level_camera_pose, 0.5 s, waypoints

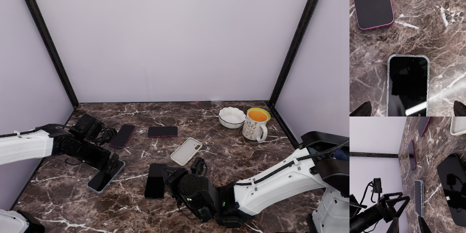R -32 530 353, -57 28 78, 27 95 -14, 23. L -264 584 438, 16 90 39, 91 2 -42, 92. Camera 666, -1 64 76, 100 1 0
R492633338443528578527595486023 L434646359516590539591502458092

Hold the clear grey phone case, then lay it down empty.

R490629339448516584516598491022 L429647355518591537590500457094
